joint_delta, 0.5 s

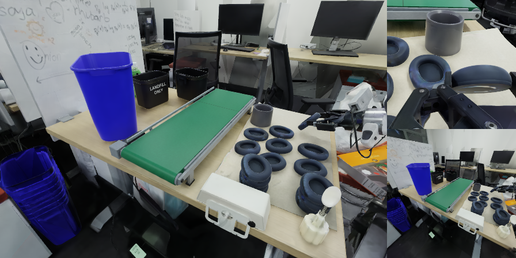R joints -17 34 -28 -135 127 109 15, 510 -302 85, 93 10 -35, 15 -98 12, 73. Camera 180 481 465, 72 -45 -53, -53 -85 0

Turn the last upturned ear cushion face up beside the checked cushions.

R470518520493493455541481
